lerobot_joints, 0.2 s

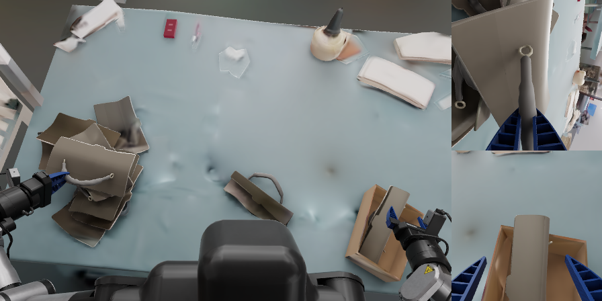R joints 19 -18 -58 -117 117 -68 68, 265 -564 204, 78 -19 -60, -33 -93 -13, 89. L joints 0 63 25 -61 -69 -76 -104, 388 510 219, 66 -47 -58, 53 -26 81, 11. Camera 13 16 1252, 41 -1 -91, 0 -100 1
{"right_j1.pos": 19.3, "right_j2.pos": -17.9, "right_j3.pos": -57.8, "right_j4.pos": -116.7, "right_j5.pos": 117.5, "right_j6.pos": -67.8, "right_j7.pos": 68.0, "right_grip.pos": 87, "left_j1.pos": -0.4, "left_j2.pos": 62.8, "left_j3.pos": 25.0, "left_j4.pos": -61.2, "left_j5.pos": -69.4, "left_j6.pos": -75.8, "left_j7.pos": -104.2, "left_grip.pos": 11}

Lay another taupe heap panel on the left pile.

{"right_j1.pos": 19.3, "right_j2.pos": -17.9, "right_j3.pos": -57.8, "right_j4.pos": -116.7, "right_j5.pos": 117.5, "right_j6.pos": -67.8, "right_j7.pos": 68.0, "right_grip.pos": 87, "left_j1.pos": -2.0, "left_j2.pos": 62.0, "left_j3.pos": 23.9, "left_j4.pos": -58.3, "left_j5.pos": -69.9, "left_j6.pos": -75.9, "left_j7.pos": -101.7, "left_grip.pos": 0}
